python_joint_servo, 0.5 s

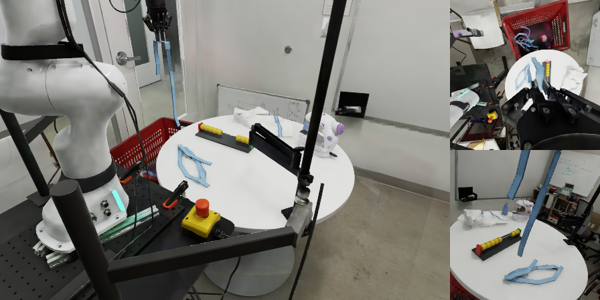R joints 37 6 -12 -104 0 111 122, 544 249 499, 3 0 -100, 99 -12 3, 19. Camera -259 -560 687, 71 45 -54, 53 -85 0
arm.servo_j([0.639, 0.107, -0.209, -1.813, -0.003, 1.944, 2.134])
arm.gripper.move(0.019)

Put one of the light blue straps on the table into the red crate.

arm.servo_j([0.696, 0.542, -0.127, -1.265, 0.052, 1.847, 2.226])
arm.gripper.move(0.000)
